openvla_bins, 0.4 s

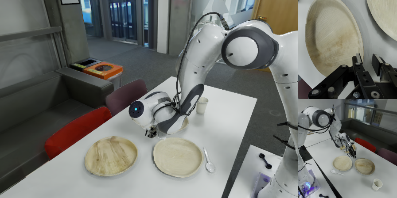R 53 167 1020, 31 37 88, -36 90 -25, 26. Camera 727, 0 -86 -51

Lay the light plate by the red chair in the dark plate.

134 136 151 128 128 128 75
